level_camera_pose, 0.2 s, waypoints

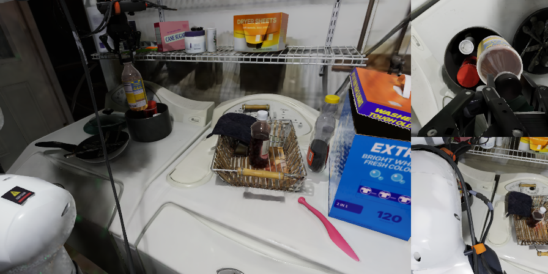R -290 141 805, 4 100 -2, -84 2 -54, 34. Camera 463, -3 51 86, 100 6 0
R427535451504600498416502446034

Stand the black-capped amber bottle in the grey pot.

R427554456502600497414500449000
